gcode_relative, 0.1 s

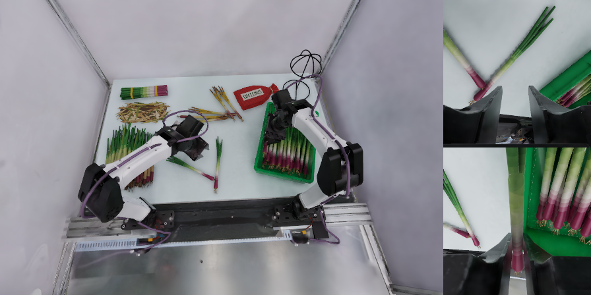R 280 -188 127, 21 21 -96, -25 -93 -26, 13. L 244 77 129, 40 -19 -90, 61 -68 41, 34. Camera -169 13 963, 45 -1 -89, -5 -100 -1

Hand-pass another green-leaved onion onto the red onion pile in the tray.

T1 G91 G1 X-0.1 Y-2.2 Z-12.1 A-1.5 B0.5 C0.0 S10.8
T2 G91 G1 X-4.9 Y7.0 Z-2.9 A1.7 B2.2 C2.7 S33.8
